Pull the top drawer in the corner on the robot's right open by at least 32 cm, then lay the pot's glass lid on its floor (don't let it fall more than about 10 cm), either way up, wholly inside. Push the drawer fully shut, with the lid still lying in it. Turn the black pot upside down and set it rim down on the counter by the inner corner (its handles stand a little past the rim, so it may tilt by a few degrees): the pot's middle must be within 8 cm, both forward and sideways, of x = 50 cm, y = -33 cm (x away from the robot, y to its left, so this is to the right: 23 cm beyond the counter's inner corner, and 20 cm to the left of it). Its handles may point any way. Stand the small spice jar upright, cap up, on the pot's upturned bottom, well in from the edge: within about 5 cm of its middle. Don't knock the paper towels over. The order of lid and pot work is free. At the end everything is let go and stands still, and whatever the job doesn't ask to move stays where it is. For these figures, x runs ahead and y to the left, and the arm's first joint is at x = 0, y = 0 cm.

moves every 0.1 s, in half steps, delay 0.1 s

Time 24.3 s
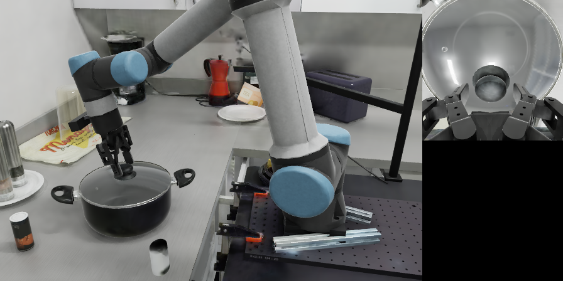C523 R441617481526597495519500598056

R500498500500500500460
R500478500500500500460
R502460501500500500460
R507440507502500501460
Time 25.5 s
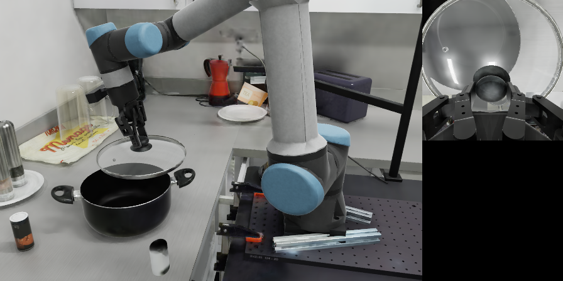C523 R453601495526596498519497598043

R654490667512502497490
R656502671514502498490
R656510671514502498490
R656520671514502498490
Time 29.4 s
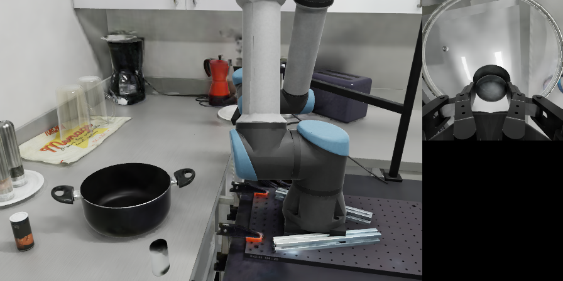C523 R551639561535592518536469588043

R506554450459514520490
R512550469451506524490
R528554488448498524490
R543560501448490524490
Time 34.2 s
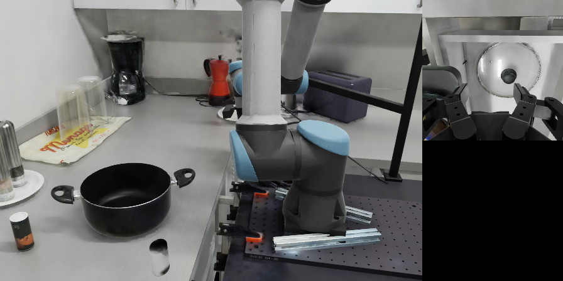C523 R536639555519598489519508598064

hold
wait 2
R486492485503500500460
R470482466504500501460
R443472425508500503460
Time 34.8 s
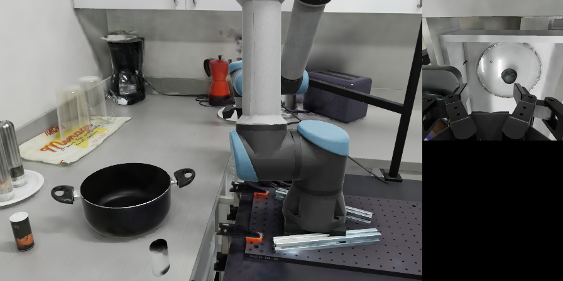C523 R536639554519598489519508598064

R419464390510500507490
R405472358511500508460
R400482337511500508462
R406516329510500510476
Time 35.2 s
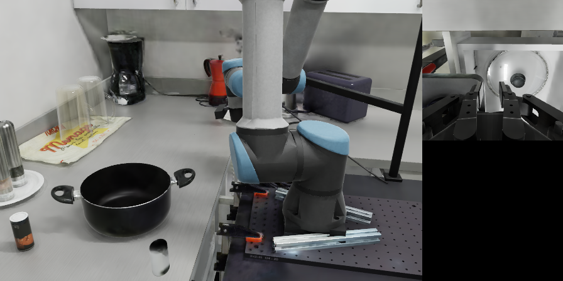C523 R528635543517598492519505598024

R414546328510500510476
R434592352509500509485
R450630378505500506500
R469646413
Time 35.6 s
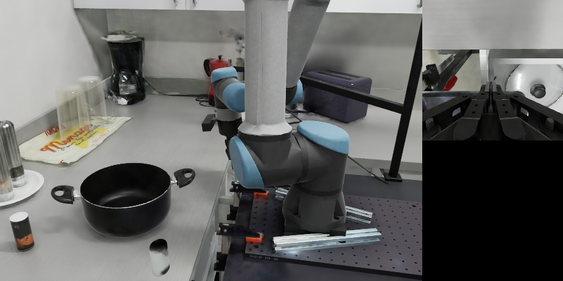C523 R518640523513599496519501598001

R482650440
R492630460
R497610473
R500576490
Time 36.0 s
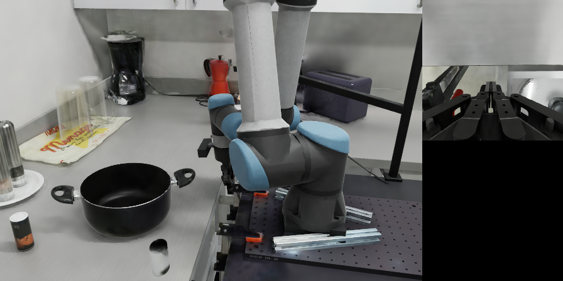C523 R515657515512599497519501598001

R502548504
R503528512
R503514520
R504508525
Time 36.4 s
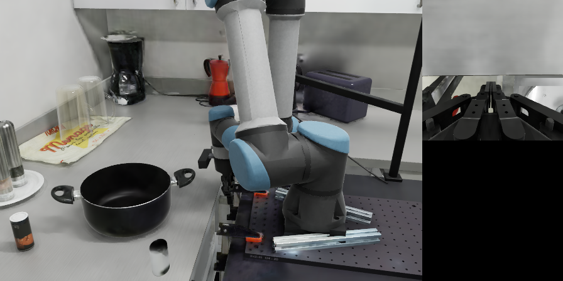C523 R515664515512599497519501598001

R505504528
R506502536
R507502542
R509502556
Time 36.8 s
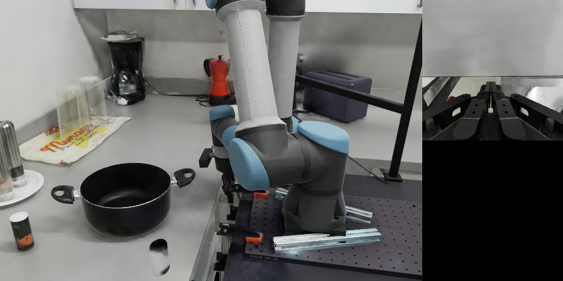C523 R516665518512599497519501598001

R513502568
R515502585
R519502597
R521502611
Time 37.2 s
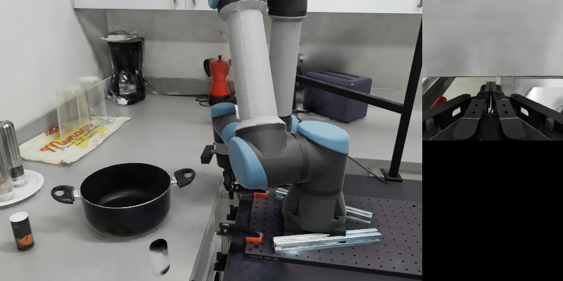C523 R517665525512599497519501598001

R524502621
R527502627501500498499
R528500633
R529500634503498495499
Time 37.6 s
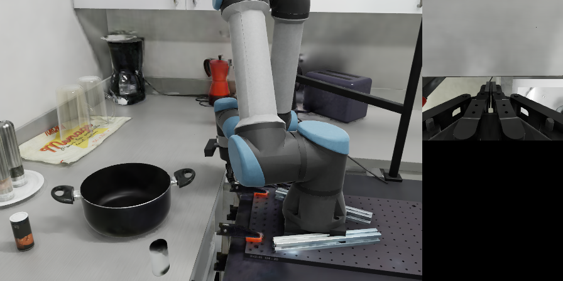C523 R519665539512599497519500598001

R534502635505498494499
R536502634509498491499
R541502635511498488499
R545502633515498486499
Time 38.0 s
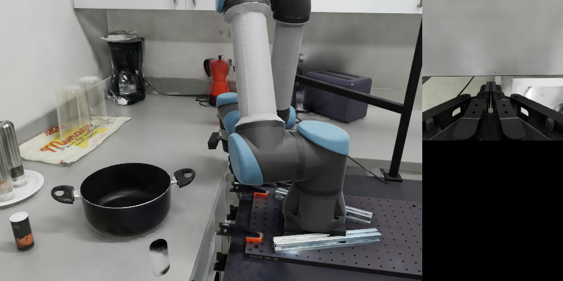C523 R523665554514599499518498598001

R550502632518498486499
R551502628522498484499
R553504625523498485499
R548504611523498485499
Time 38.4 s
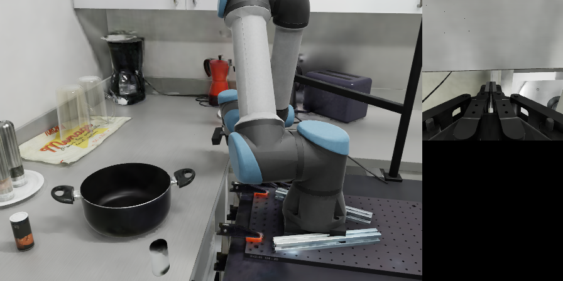C523 R528665570519598506517490598001

R545504599522498486499
R538504557513498489499
R532502521504496491499
R528504488496496492499
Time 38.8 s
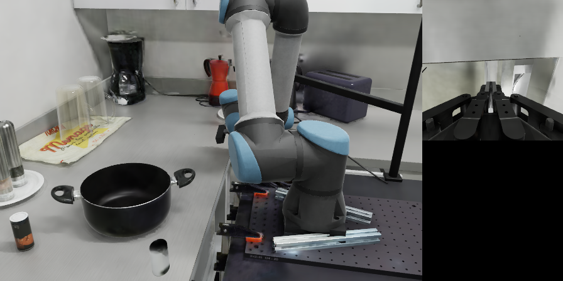C523 R533665581524596515515481597001

R525504469490496493499
R517504470490496493499
R512502477494498495499
R507500487
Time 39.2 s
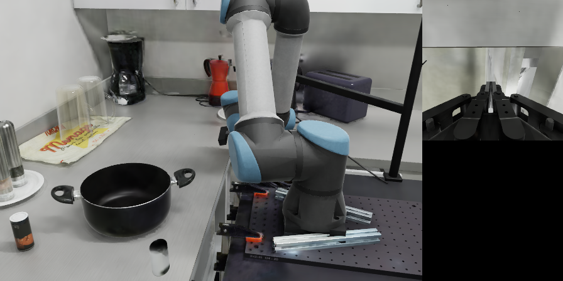C523 R536666579527595513513483598001

R505498494
hold
hold
hold
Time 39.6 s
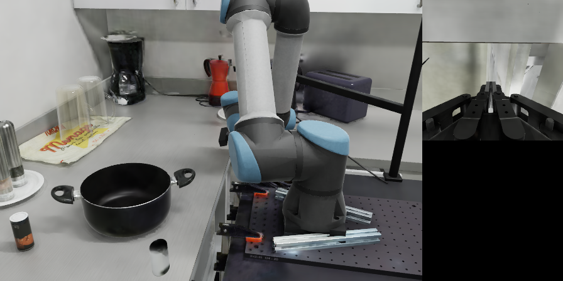C523 R537666577528595512513484598001

R512504479491496496540
R523508458481492492540
R538516434469486488540
R549522415462482485540
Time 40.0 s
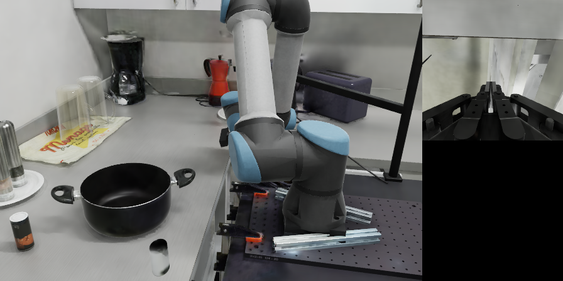C523 R538666575529595509511487599007

R559528407457478484540
R568534406454474485540
R573544415452472485540
R579556421451470487540
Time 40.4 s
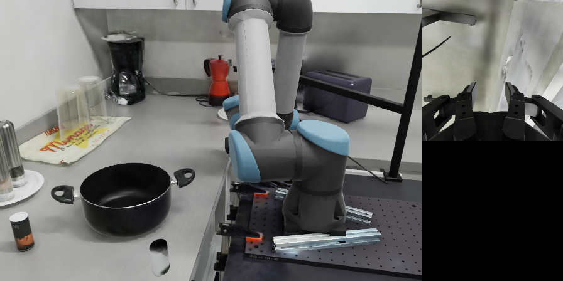C523 R545669565535594496502504600045

R579570438451468487536
R578580453451466487522
R568576477458470487508
R557568499465472487500
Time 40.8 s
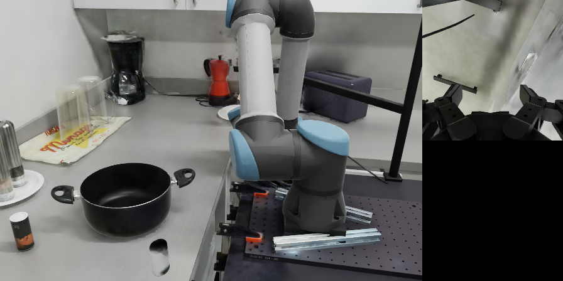C523 R554676557542589482490524597082

R543552511477478488500
R532540521484484491500
R524528522490488490500
R516522522493490493500
